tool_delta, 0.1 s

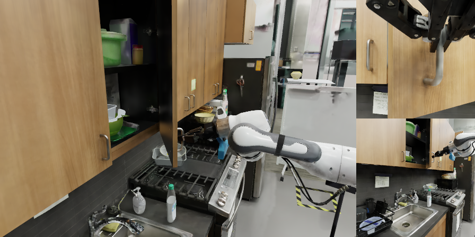R 11 340 895, -89 33 32, 34 1 94, 11. Camera 951, 0 28 96, 100 0 0

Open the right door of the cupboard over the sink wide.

R484533460504499497489
